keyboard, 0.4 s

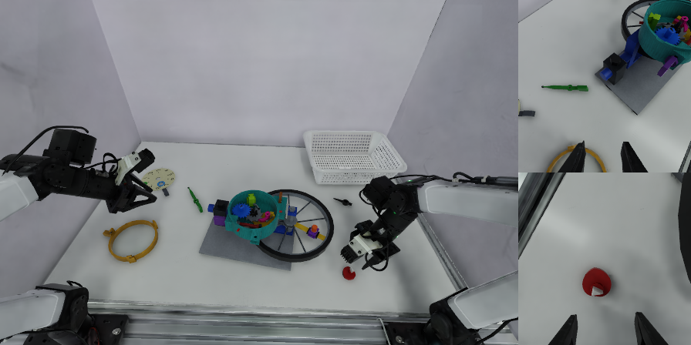R 282 604 349, -32 94 -10, -49 -7 87, 49. L -264 455 427, 60 67 43, 57 1 -82, 25. Camera 666, 2 66 75, 100 -2 0

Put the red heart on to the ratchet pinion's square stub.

L> x1
